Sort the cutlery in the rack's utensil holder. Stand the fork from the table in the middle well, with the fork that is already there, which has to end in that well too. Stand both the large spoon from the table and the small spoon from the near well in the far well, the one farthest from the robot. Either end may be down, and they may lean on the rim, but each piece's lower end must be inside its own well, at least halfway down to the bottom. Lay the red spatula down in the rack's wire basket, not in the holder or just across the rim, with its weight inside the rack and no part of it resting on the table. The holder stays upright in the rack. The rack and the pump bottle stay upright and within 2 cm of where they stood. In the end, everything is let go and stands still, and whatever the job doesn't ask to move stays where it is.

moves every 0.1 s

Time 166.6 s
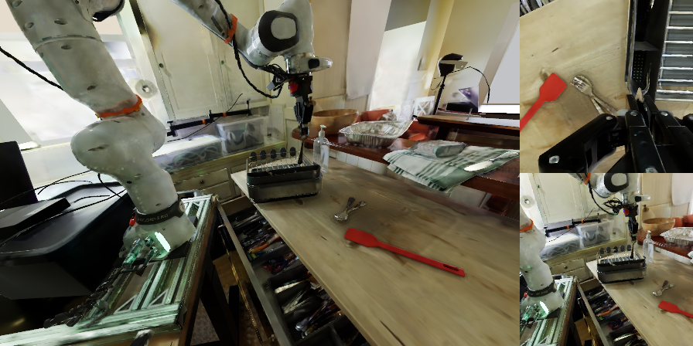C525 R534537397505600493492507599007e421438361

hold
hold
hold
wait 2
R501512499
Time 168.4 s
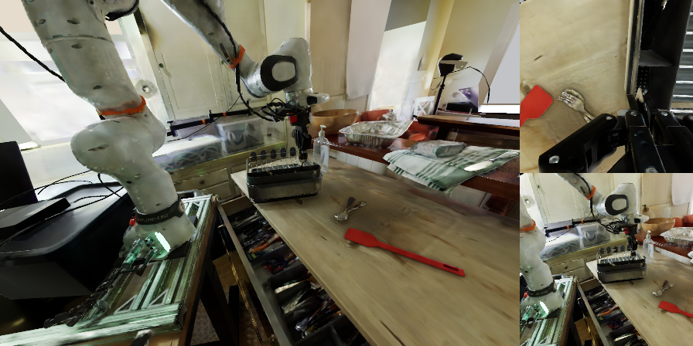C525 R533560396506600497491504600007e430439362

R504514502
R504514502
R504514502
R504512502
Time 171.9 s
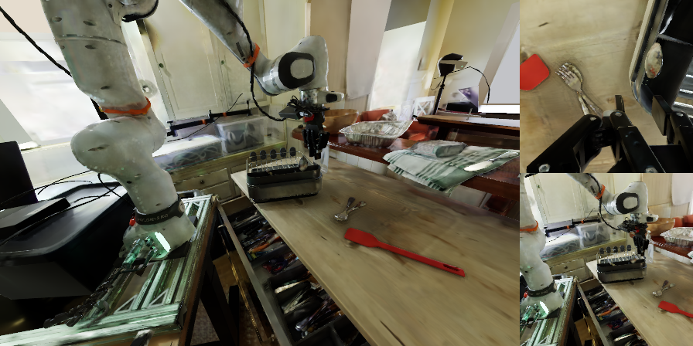C525 R544561395503600495470506595029e441442362

R546540502501480505500
R546537502501480504500
R547536501501480504500
R548536501501480503500
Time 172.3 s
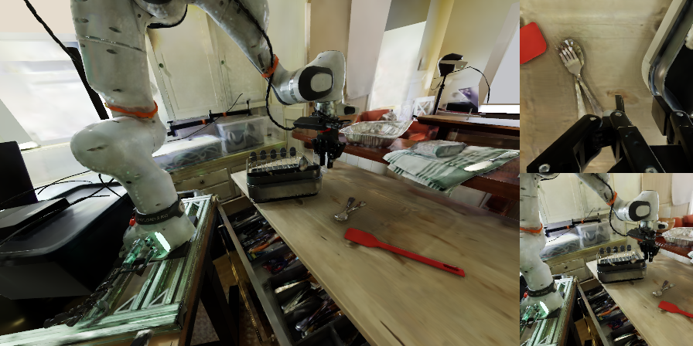C525 R555571395500600495453505588029e455449363

R546535501501480503500
R546536501501480504500
R546536501501480504500
R545535502501481504500
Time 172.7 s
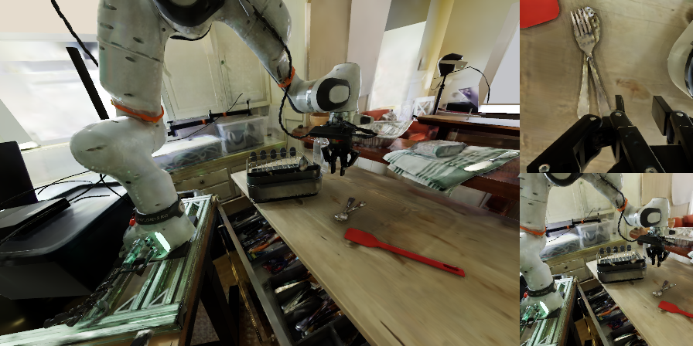C525 R566580394498600494437504578029e467457363

R542537502501482504500
R537536502501485503500
R532534503502487503500
R527530503502489502500
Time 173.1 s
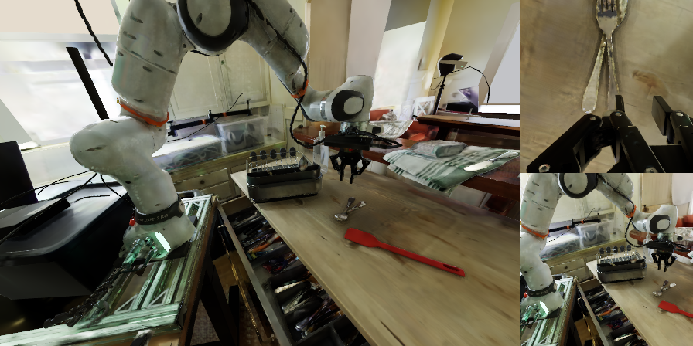C525 R575589393496600493427502568029e476466364

R523525503502491502500
R518521503502493501500
R513518503502495501500
R510517503502496501500
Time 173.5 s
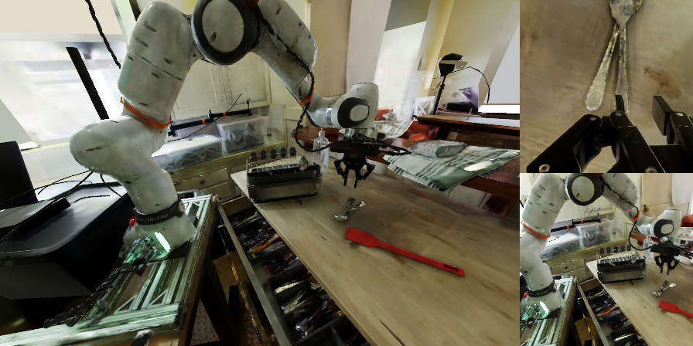C525 R579594393496600493423501564029e481472364

R508516503501496501500
R508515502501497500500
R507515503501497500500
R507514503502497500500
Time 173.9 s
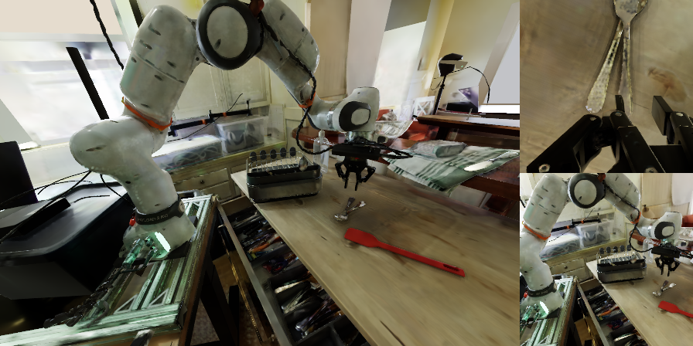C525 R579596393495600493423501563029e482474364

R506512503502497500500
R506510504502497500500
R506508503
R506507503
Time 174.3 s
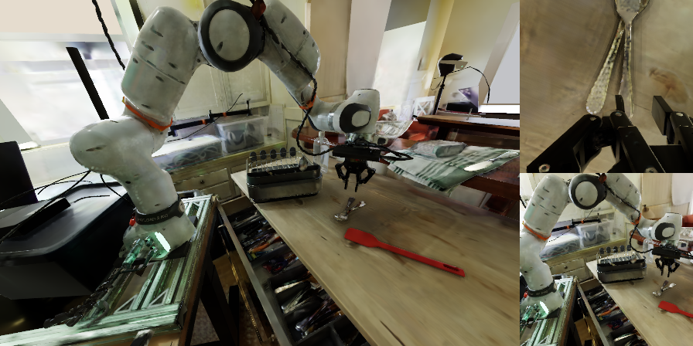C525 R579597393495600493422501563029e483475364

R506506503
R505506503
R504506503
R503505503
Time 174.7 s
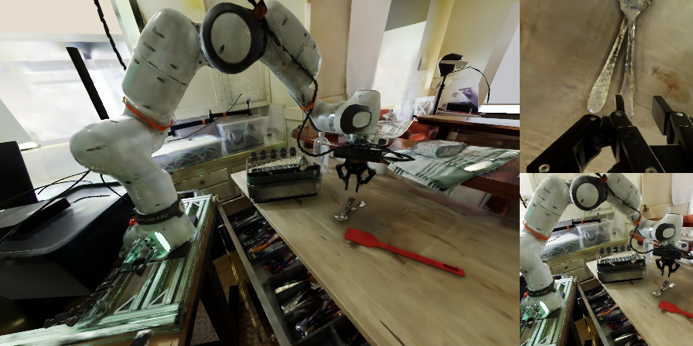C525 R580599393495600493421500561029e483476364

R502503503
R502501503
R501499502
R500499502
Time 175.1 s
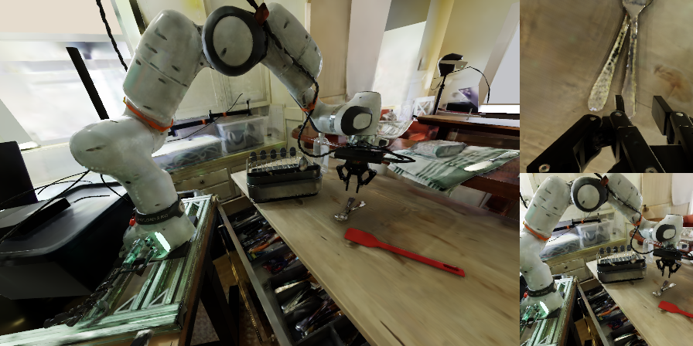C525 R581599393495600494421500561029e484477364

hold
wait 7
R499510500
R499520500500501500500
R499520500
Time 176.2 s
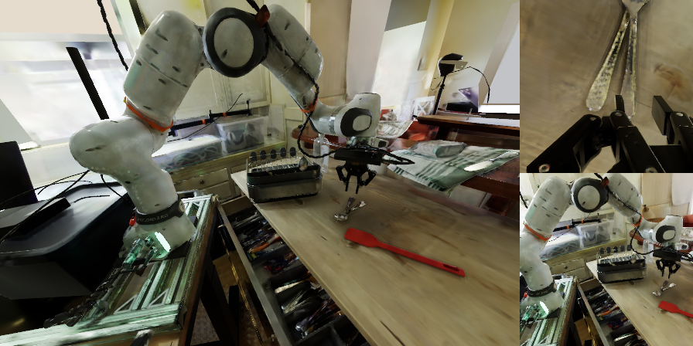C525 R581601394495600495421500561029e484478364

R500524499
R501523498
R502520498
R503516498
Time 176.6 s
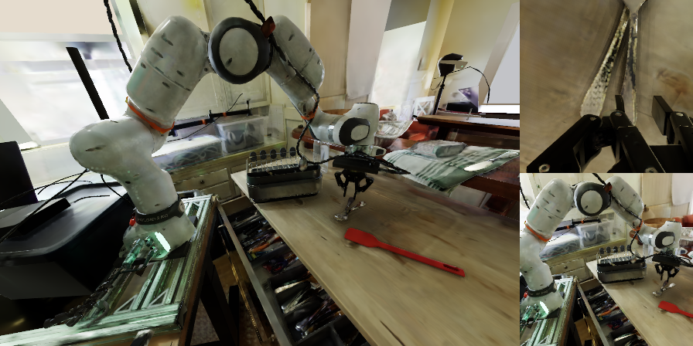C525 R580608394495600496421498561029e486481364

R504514498
R504511498
R505509497
R505508497
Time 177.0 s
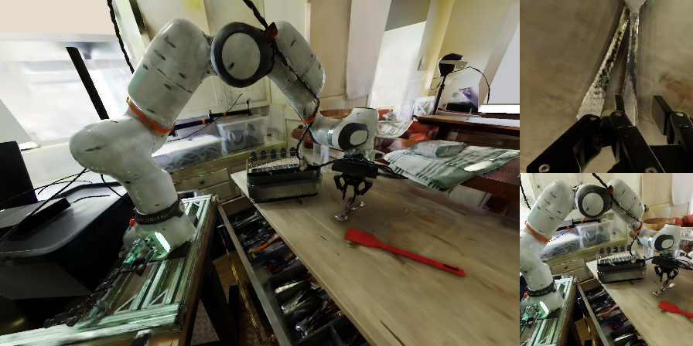C525 R579611394495600496421498561029e487482364

R506508498
R506508498
R506507498
R505507498
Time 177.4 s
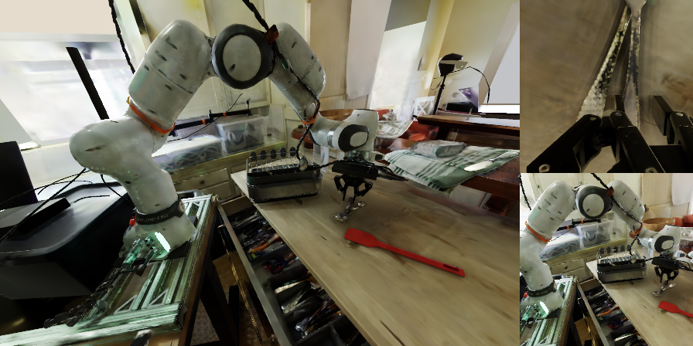C525 R580612394495600496421498561029e487483364

R505508498
R505508498
R505508498
R505508498
R505508498
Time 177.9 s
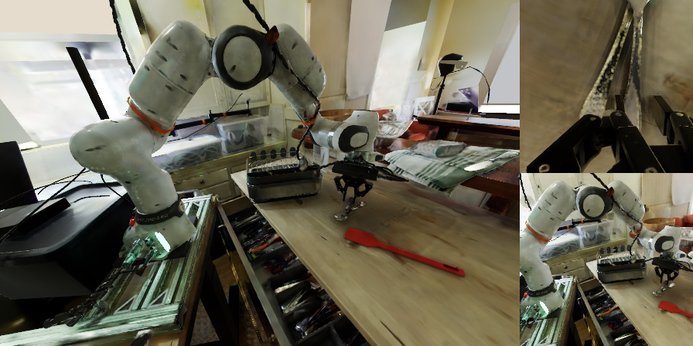C525 R580613394495600496421498561029e488483364

R504506499
R504502500
R502502499
R501502499
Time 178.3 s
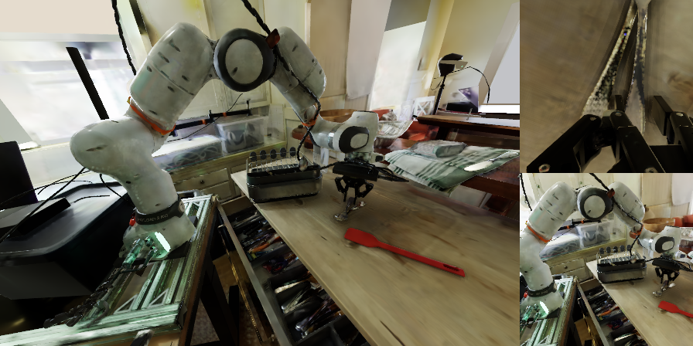C525 R581614394495600495421499561029e488484365

R500502499
R500502499
R500502498
R500502498
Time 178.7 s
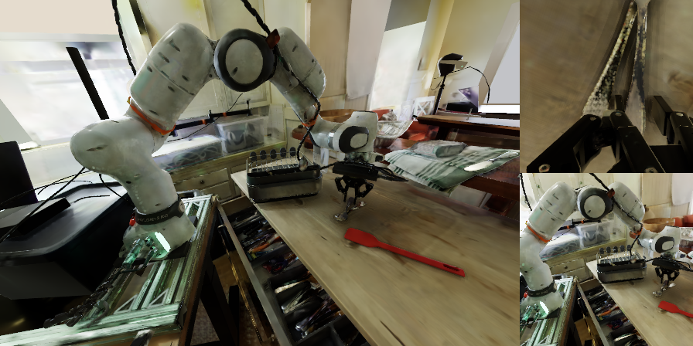C525 R581614394496600495421500562029e488484365

R500502498
R500502498
R500502499
R500502499
R500503499
R499504499
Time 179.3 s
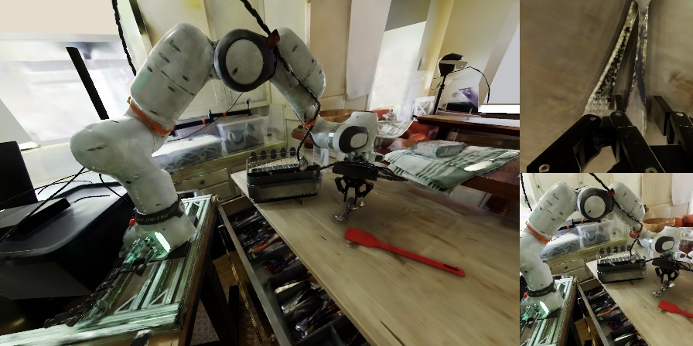C525 R581614394496600494421500562029e488484365

R499504499500501501471
R499504499500501501471
R498504499500500501474
R495505502500500501481
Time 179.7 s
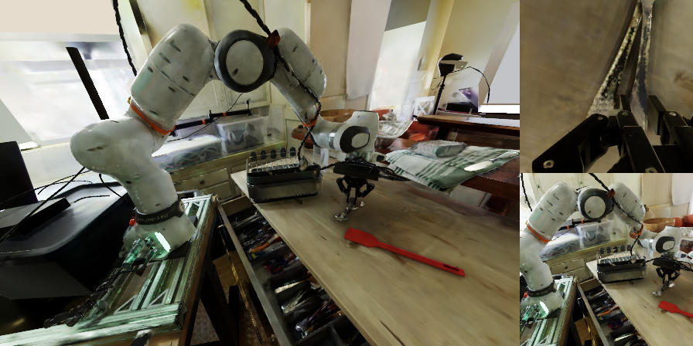C525 R582613393496600494422501562019e488485365

R495505502500500501481
R495505502500500501481
R495505502
R495505502
R495505502
R495505502
R500493498
R505481495
R515460491500503499490
R523441488500505497490
R525434491499510492490
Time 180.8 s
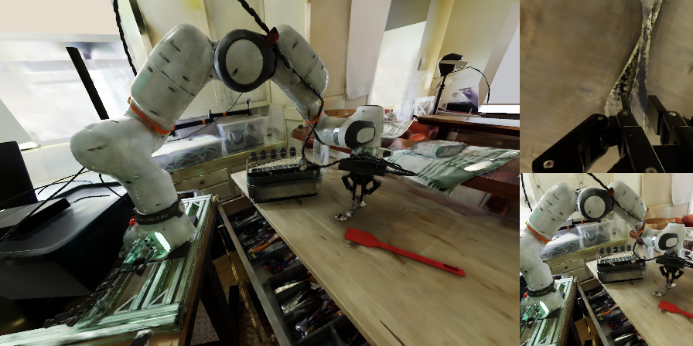C525 R588607391500600493424504565019e488484365

R521434494499515488490
R514440497498519485490
R509446499498520483490
R503450499497520483490
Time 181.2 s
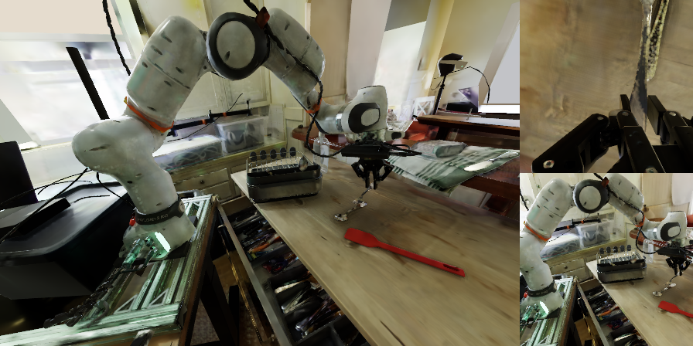C525 R598594390514599489439517577019e484478367

R499450497497520483490
R497448495497521483490
R495447493498521482490
R492446492498521482490
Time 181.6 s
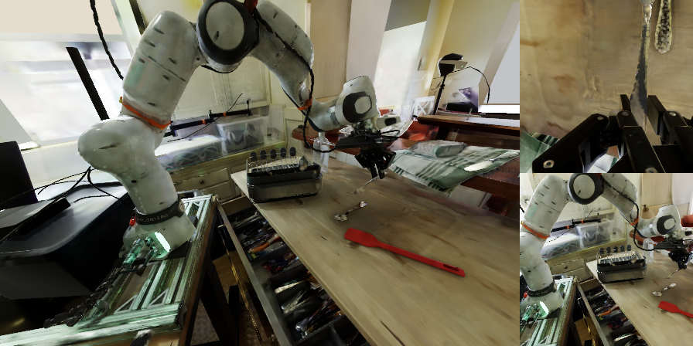C525 R602583389529594480460530587019e479472372

R489446492498521482490
R486446492498521483490
R484447492499521483490
R480448492500521482490
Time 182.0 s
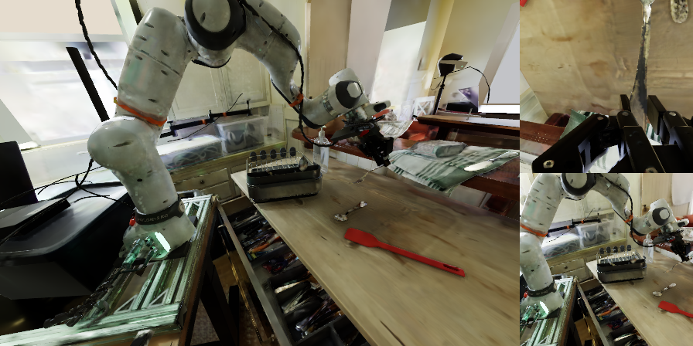C525 R603570388541586469486540591019e473466378

R477449492500521482490
R472451493500521483490
R468452493500521483490
R461454494500521484490
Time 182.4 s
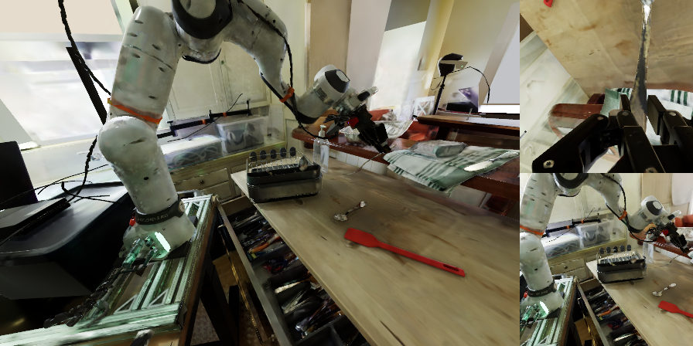C525 R601557388551575457513543590019e465461383

R456455495500522484490
R450457497500522484490
R446459498500522484490
R441461500500522484490
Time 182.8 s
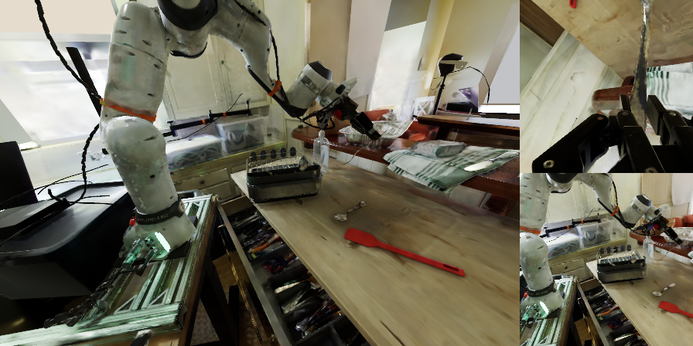C525 R592545390554563444540540582019e456456386

R438464501500522484490
R437468502500520486490
R438472502500518487490
R445478499500515490490
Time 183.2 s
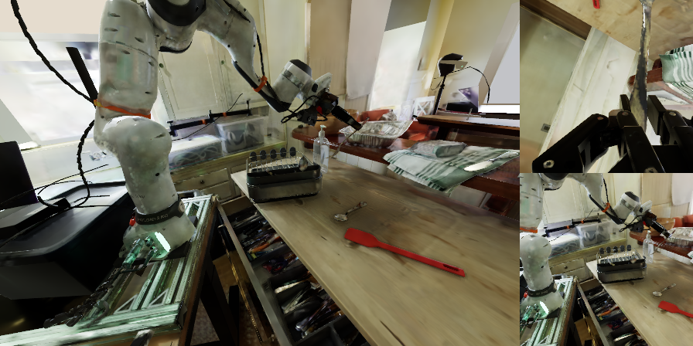C525 R579536395552551432562532571019e448452388

R446480498500514491490
R445481497500515491490
R447482497500514491490
R444483498500514491490
